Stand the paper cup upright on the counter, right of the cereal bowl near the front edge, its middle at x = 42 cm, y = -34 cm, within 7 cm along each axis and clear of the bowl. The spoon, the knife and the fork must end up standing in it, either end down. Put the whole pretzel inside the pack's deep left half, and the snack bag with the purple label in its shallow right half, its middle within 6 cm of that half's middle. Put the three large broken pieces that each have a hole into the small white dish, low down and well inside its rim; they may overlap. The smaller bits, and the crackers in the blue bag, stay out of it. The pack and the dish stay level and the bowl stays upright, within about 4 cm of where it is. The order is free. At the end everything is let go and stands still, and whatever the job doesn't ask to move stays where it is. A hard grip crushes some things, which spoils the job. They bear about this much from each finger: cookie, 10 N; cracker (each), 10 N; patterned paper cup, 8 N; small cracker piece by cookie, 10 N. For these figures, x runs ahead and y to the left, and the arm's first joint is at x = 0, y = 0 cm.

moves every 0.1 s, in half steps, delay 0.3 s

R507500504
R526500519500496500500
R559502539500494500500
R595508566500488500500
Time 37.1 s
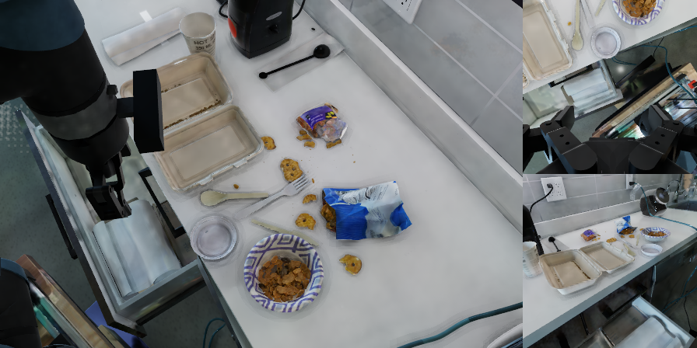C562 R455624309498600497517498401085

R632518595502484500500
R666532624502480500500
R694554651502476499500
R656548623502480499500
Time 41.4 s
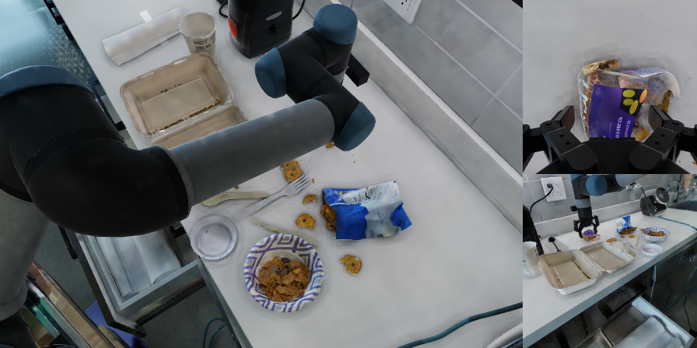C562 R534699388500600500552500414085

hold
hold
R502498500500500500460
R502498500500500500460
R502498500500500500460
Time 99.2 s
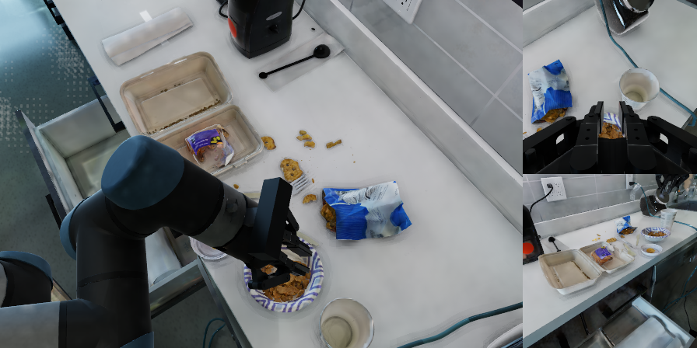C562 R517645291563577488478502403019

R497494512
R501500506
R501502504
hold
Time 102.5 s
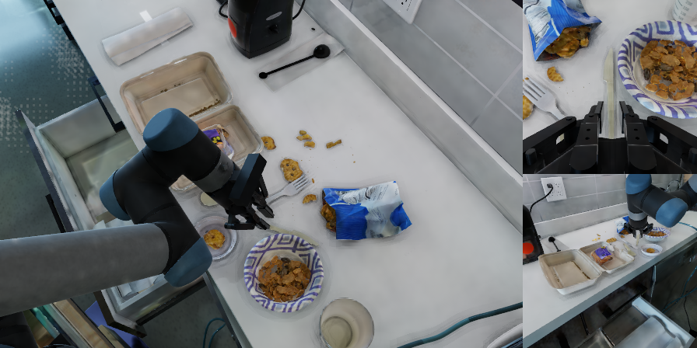C562 R505693323554582480465501406019

R502510499
R500510498
R500510498
R500512498
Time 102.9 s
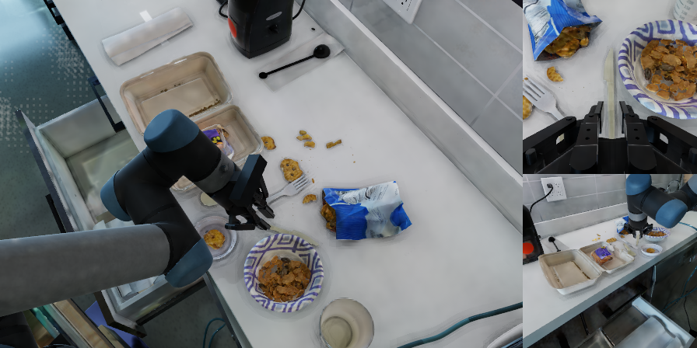C562 R505693323554582480465501406019

R500512498
R500512498
R502510499
R502510499
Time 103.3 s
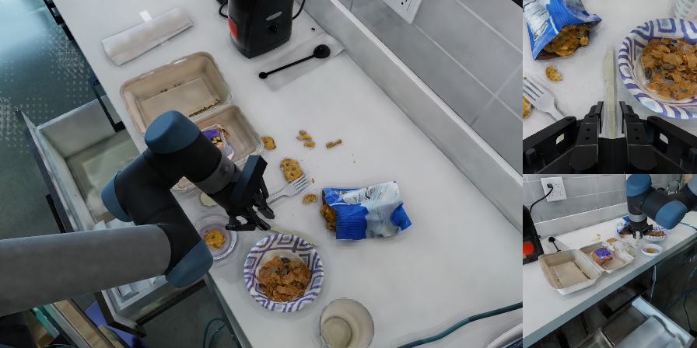C562 R505694323554582480465501406019

R502510499
R500512498
R500512498
R500512498
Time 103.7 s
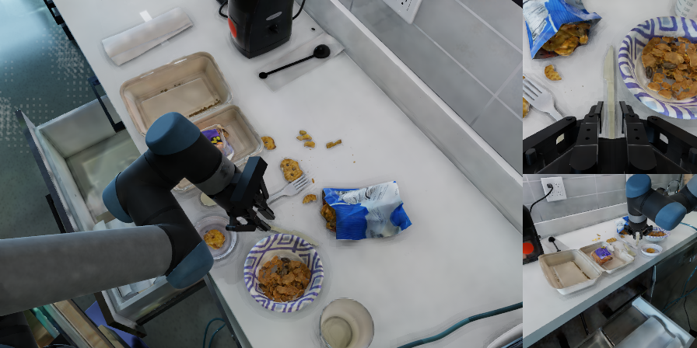C562 R505695323554582480465501406019

R500512498
R500510498
R500510498
R500510498
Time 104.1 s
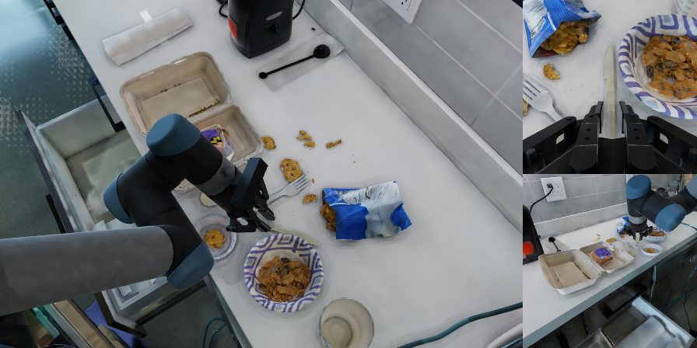C562 R505696323554582480465501406019

R500512498
R500512498
R500512498
R500512498
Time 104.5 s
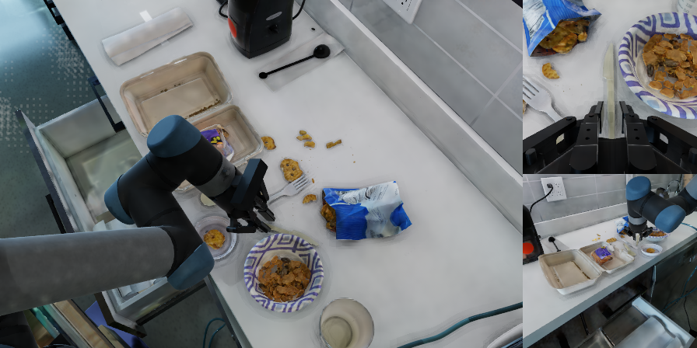C562 R505697323554582480465501406019

R500512498
R500512498
R500512498
R500512498
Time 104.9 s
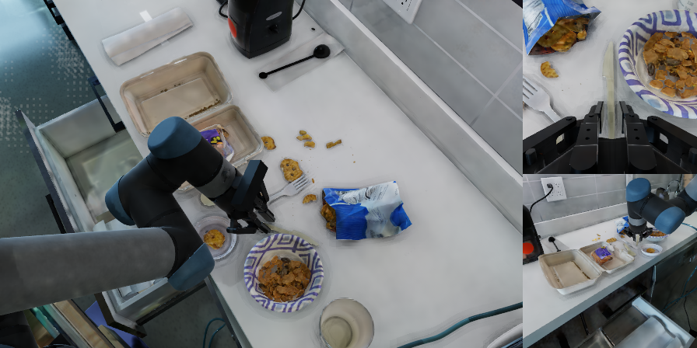C562 R506698322554582480465501406019

R500512500
R500500500
hold
R498498500
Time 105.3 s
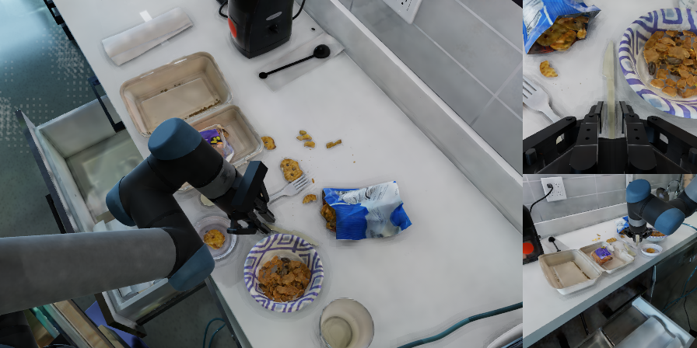C562 R506699322554582481465501406019

R498496500
R500494500
R500494500
R501494502
R501496502
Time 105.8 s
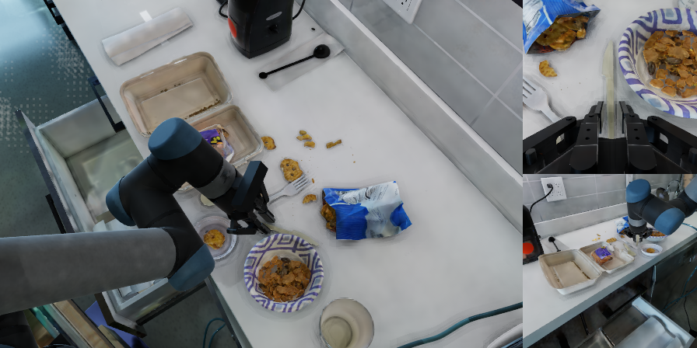C562 R506699322554582480465501406019

R501496502
R503496503
R503496503500500498481
R501496502500500498481
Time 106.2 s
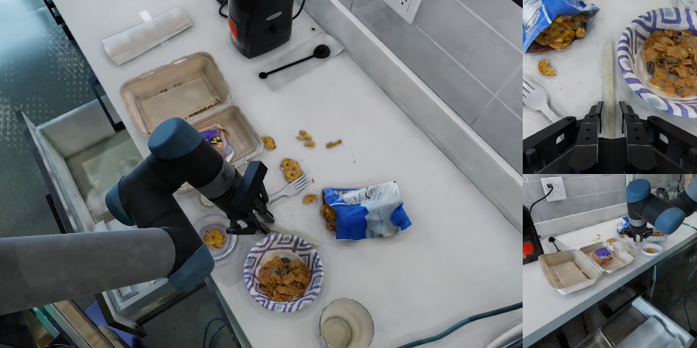C562 R505699322553582480465500406019

R501496502500500498481
hold
R500498500500500500491
R500500500500500500492
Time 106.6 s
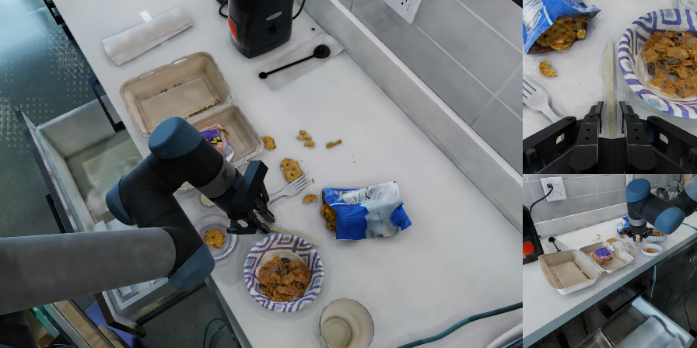C562 R506698322554582480465500406014

R500500500500500500492
R500500500500500500492
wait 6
R500492500
R500482500
R498464500505498515492
R498450500507494530492
R496438499510492544492
R496430499512490552492
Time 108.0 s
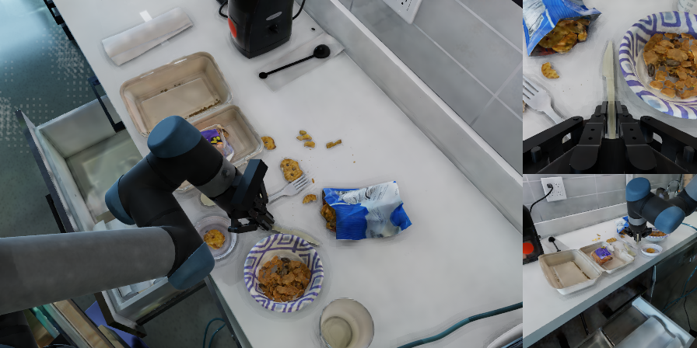C562 R506698323554582480465501406008

R494424499513490557492
R494422499515490559492
R494420499514490561492
R494420499514490561492
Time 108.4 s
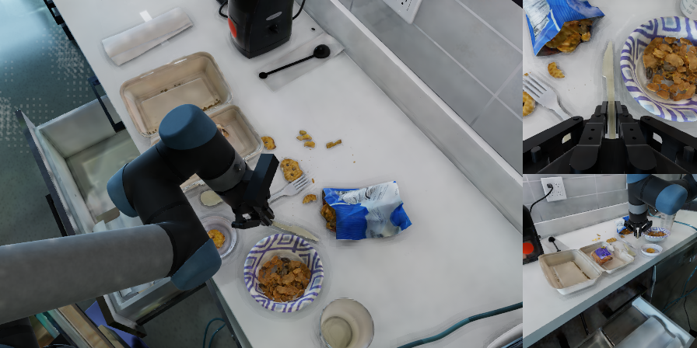C562 R505691323541590485468499405008

R492420498514490561492
R492418498514490561492
R492418498516490561492
R494420499516490563492
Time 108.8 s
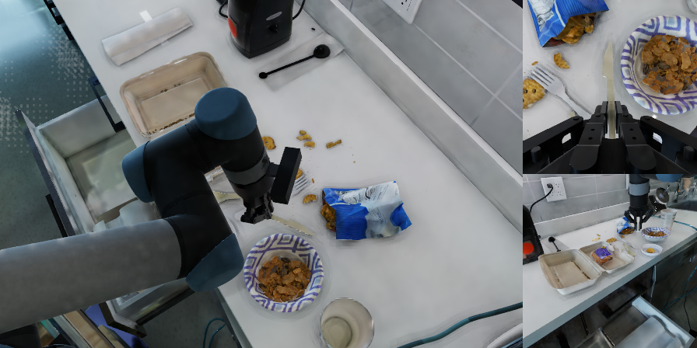C562 R505683323521597491472497404008

R494422499516490563492
R496422499514490563492
R496422499514490563492
R496422499514490563492
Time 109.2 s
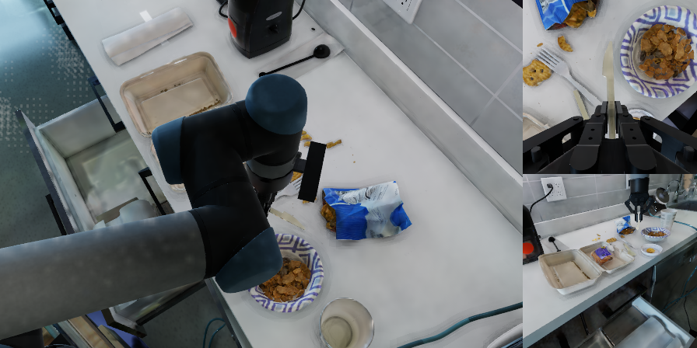C562 R504673323496600497477496403008

R497422497514490563492
R497422497514490563492
R497422497514492563492
R496422499514492563492
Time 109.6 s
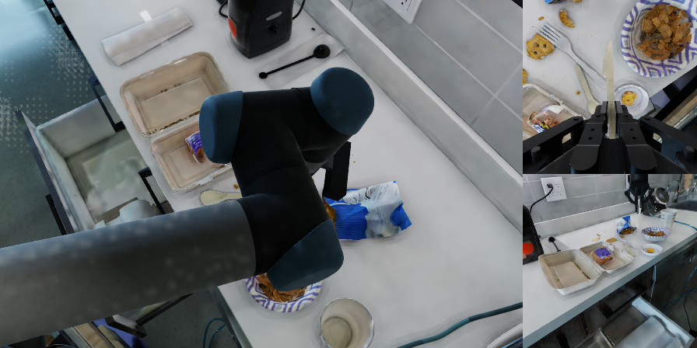C562 R503662323467594503483497402008

R498442500511494548492
R500462500509496533492
R500480498506498520492
R502492499504500509492
